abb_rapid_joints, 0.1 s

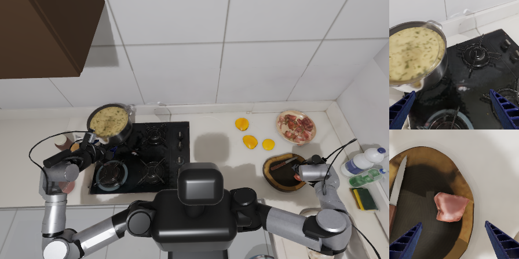R joints 111 -79 -93 -118 -99 49 -40, 196 -594 104, 26 -32 -91, -79 -62 -1, 87. L joints 56 77 86 -114 122 62 111, 346 423 282, 75 -29 -59, -37 -93 -2, 103. Camera -128 -6 1214, 50 -1 -86, -3 -100 -1
T_ROB_R: MoveAbsJ [111.1,-78.5,-93.3,-117.7,-98.6,48.6,-39.8], vmax, fine, tool0;
T_ROB_R: g_MoveTo 86.8;
T_ROB_L: MoveAbsJ [56.2,77.0,85.8,-113.9,121.6,62.0,111.4], vmax, fine, tool0;
T_ROB_L: g_MoveTo 103.4;

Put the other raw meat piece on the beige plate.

T_ROB_R: MoveAbsJ [114.8,-85.7,-92.7,-115.7,-91.8,46.4,-26.1], vmax, fine, tool0;
T_ROB_R: g_MoveTo 86.5;
